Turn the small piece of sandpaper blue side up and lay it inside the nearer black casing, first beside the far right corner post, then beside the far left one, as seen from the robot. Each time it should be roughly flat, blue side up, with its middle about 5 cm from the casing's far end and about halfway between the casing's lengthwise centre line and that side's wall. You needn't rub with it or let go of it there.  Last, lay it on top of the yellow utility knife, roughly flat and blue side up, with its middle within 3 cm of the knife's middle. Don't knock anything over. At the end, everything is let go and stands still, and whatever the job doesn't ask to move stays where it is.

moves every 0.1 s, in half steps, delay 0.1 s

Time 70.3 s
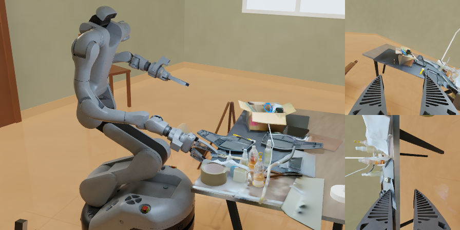C519 R552705679586540468463591516064e398651729 L523648805589535472482469406119e363609841 E500539

R491510499
R491510499
R500500500500500500500
R500500500
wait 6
R496496501496500495500
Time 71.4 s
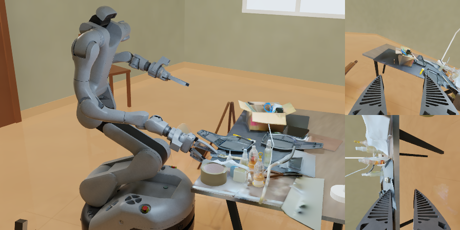C519 R552705679586540468463591516064e397651729 L523648805589535472482469406119e363609841 E500539

R492490503494500487500
R487490506491500480486
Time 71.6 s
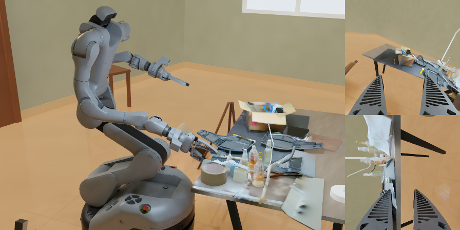C519 R552704679587537467466593515064e397651729 L523648805589535472482469406119e363609841 E500539

R484490508489500474486
R486494509488500470484
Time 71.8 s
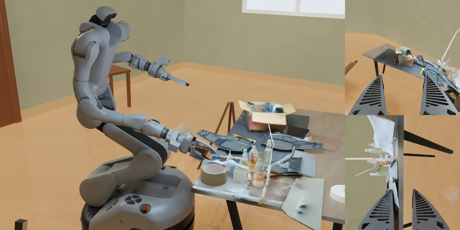C519 R550702679590528466474596511052e396650730 L523648805589535472482469406119e363609841 E500539

R492494507487500468490
R499490504487500468483
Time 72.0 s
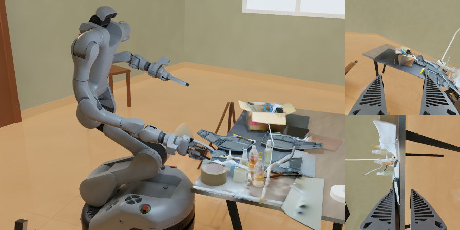C519 R549701680592516465486599506041e396650731 L523648805589535472482469406119e363609841 E500539

R505484503487500468489
R509480501487500468482
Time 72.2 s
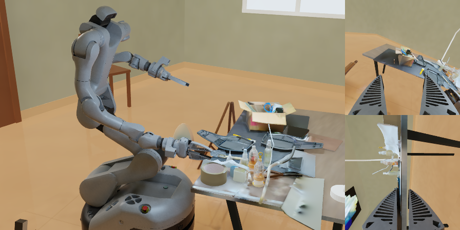C519 R548699680593503464497600502029e401650731 L523648805589535472482469406119e363609841 E500539

R511480501488500470487
R511486501494498483492
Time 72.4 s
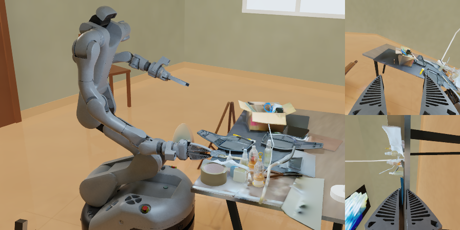C519 R548698680593491464509600497015e408649730 L523648805589535472482469406119e363609841 E500539

R511492501
R504494501
